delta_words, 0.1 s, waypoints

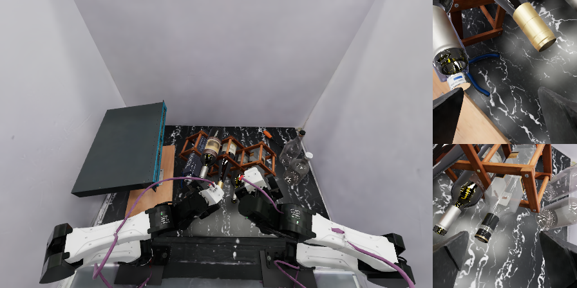R 174 602 281, -1 38 93, 87 -46 20, 85. L -44 687 287, 40 49 78, 63 46 -62, 86. Camera 875, 2 78 63, 100 -3 0

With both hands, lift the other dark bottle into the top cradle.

R left 14 down 48 near 21 tipnear 9 cw 15 tipleft 21 open 1 L right 28 down 25 near 25 tipaway 20 cw 16 tipleft 15 close 33
